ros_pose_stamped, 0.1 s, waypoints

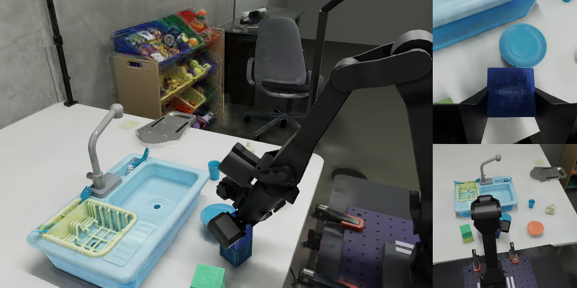R 362 -40 90, 43 -18 -89, -38 -92 0, 42. Camera 174 500 637, 35 -79 -50, -92 -40 0
pose: {position: {x: 0.3624, y: -0.0403, z: 0.0902}, orientation: {x: 0.952, y: -0.190, z: 0.234, w: 0.046}}
gripper: {position: 0.0417}

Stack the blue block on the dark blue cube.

pose: {position: {x: 0.3622, y: -0.0404, z: 0.0895}, orientation: {x: 0.953, y: -0.191, z: 0.231, w: 0.047}}
gripper: {position: 0.0676}
